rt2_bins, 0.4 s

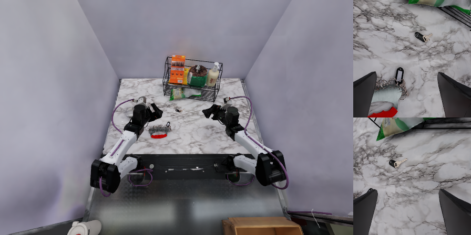R 330 -167 164, 85 43 -30, 24 -83 -51, 81. L 311 184 170, 83 -31 -46, -2 -84 54, 81. Camera -162 59 956, 49 -1 -87, -1 -100 1

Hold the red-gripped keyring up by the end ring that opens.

0 136 146 114 95 122 167 56 125 138 114 132 171 170 59
